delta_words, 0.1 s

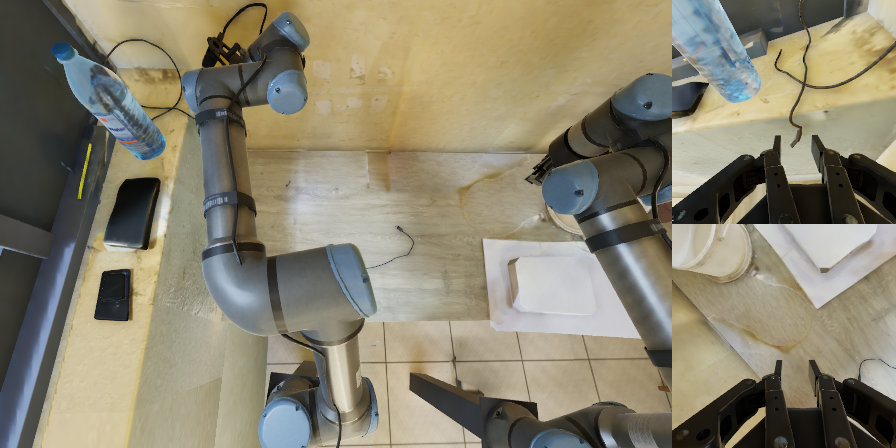R 516 663 375, 9 99 11, -63 14 -77, 31. L -303 634 501, -76 62 -19, -2 28 96, 36. Camera 991, 3 94 34, 100 -3 0

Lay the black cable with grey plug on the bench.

R right 0 tipaway 0 open 1 L left 9 down 7 near 1 tipaway 0 open 1
